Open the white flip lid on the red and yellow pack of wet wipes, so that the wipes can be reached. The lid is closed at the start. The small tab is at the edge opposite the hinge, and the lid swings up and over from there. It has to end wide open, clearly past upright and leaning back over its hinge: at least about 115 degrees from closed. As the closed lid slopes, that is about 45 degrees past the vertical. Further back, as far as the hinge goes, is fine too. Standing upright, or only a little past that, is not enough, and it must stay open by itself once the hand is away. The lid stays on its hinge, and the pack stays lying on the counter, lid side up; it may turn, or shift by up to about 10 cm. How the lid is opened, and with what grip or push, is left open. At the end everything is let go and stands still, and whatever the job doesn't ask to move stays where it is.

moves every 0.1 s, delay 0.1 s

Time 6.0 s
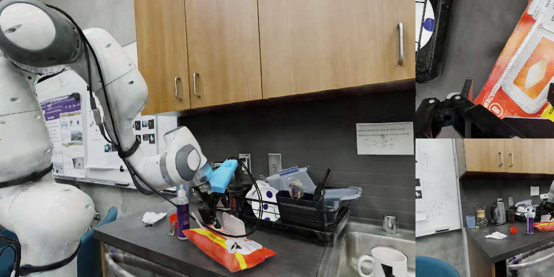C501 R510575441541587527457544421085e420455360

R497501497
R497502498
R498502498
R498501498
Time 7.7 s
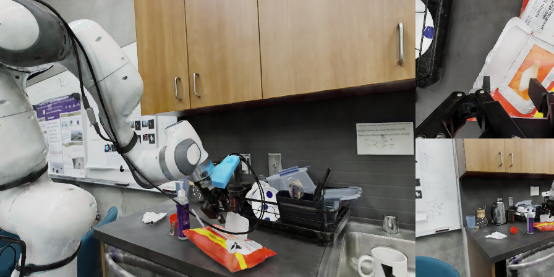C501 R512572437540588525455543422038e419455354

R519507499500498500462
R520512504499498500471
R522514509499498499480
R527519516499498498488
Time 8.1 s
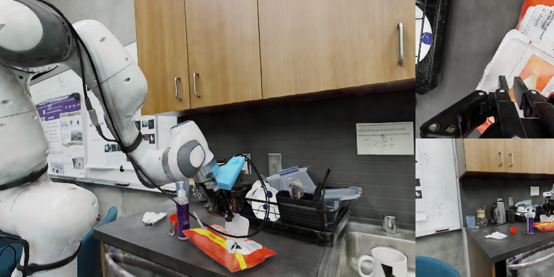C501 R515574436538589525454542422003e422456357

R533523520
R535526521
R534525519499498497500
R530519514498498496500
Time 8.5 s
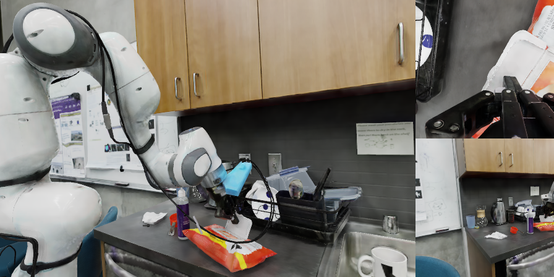C501 R520580441536589527453542423000e427456367

R526514509497498495500
R523510505497498495500
R519506501498498495500
R515503499498498495500
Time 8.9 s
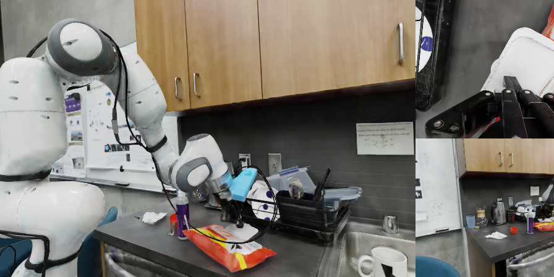C501 R524584444536589526454542422000e430457378

R512494497498499495500
R508487492498499495500
R503475489499500496500
R501475489
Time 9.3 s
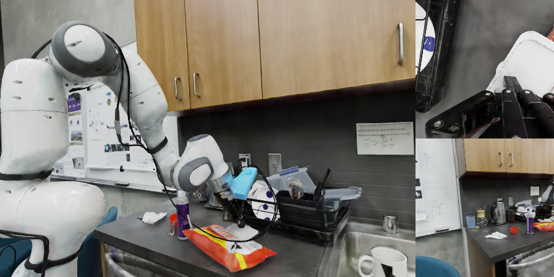C501 R525582444538589524457540419000e429457377

R494463486502502499540
R487454486503501500540
R480447485502501500540
R475444484503500500540
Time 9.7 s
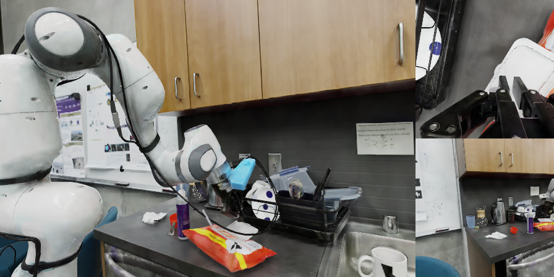C501 R523572441539589523456540420019e426456363

R474450484503500499540
R474459484502499499540
R480475488502499500540
R486488492501499500540
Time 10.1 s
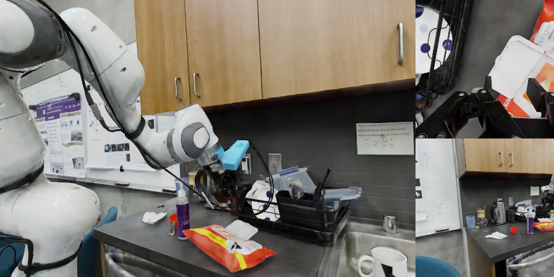C501 R517558437539589525455542421056e418457347

R492497495500500500532
R496502497500500499524
R498502498499500499516
R499502498499500499507
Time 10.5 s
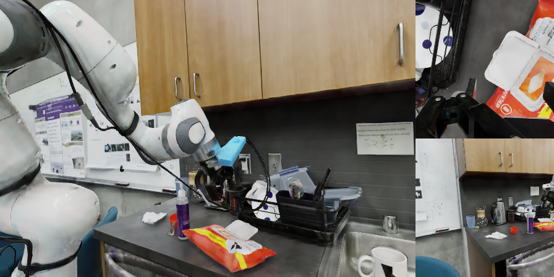C501 R516557436539589525455542421085e416458343

hold
hold
hold
hold
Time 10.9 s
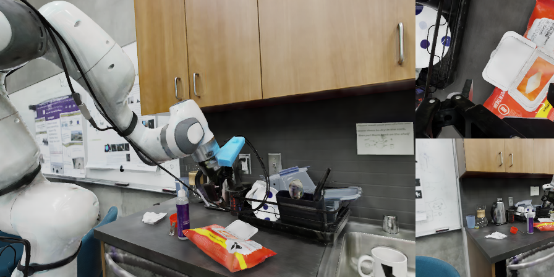C501 R515558435539589525456542421084e415458343

hold
hold
hold
hold
hold
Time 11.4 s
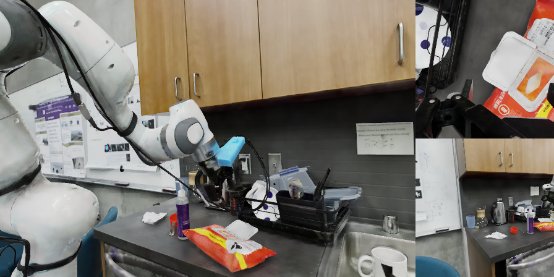C501 R515558436539589525456542421084e415458343

hold
hold
hold
hold
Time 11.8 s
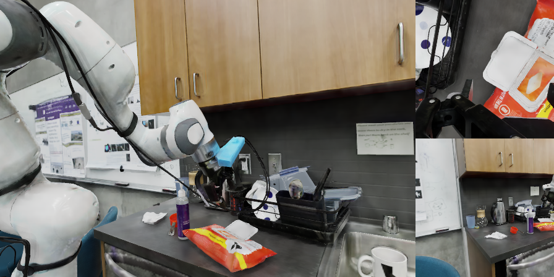C501 R515558436539589525456542421084e415458344

hold
hold
hold
hold
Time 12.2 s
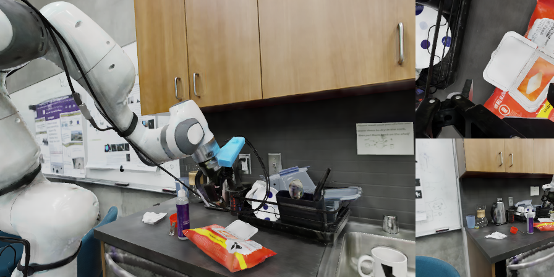C501 R515558436539589525456542421084e415458344

hold
hold
hold
hold
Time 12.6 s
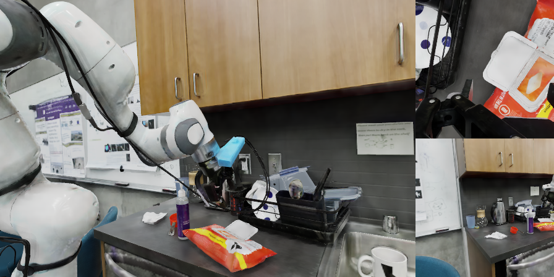C501 R515558436539589525456542421084e415458344

hold
hold
hold
hold
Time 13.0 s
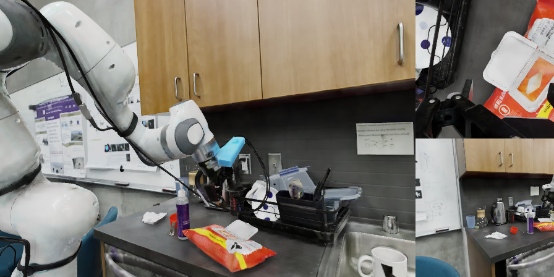C501 R515558436539589525456542421084e415458344

done
